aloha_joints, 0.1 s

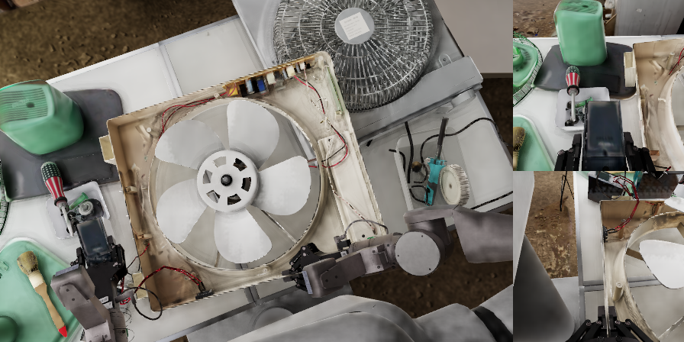R joints 38 80 -105 -136 19 6 4, 133 -55 95, 11 77 -63, 99 -10 6, 3. L joints 56 24 6 -135 -18 15 21, 298 249 109, 87 0 -49, 0 -100 0, 51. Camera 151 -1 1017, 19 -7 -98, -36 -93 0
[0.981, 0.420, 0.103, -2.356, -0.310, 0.254, 0.369, 0.72, 0.667, 1.398, -1.827, -2.365, 0.325, 0.102, 0.065, 0.04]

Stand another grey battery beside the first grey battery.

[0.963, 0.418, 0.102, -2.356, -0.329, 0.311, 0.372, 0.14, 0.667, 1.398, -1.827, -2.365, 0.325, 0.102, 0.065, 0.00]
